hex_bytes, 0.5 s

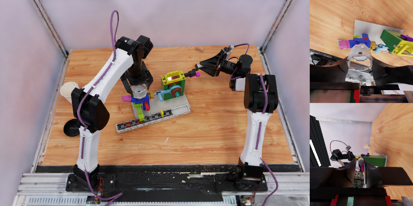R 193 806 690, -89 -4 45, -1 100 6, 25. L -98 771 529, -9 98 15, 89 1 45, 66. Camera 955, -3 86 51, 100 4 0

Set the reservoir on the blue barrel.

800800800800800800B8181881C82A81E7F27E359E
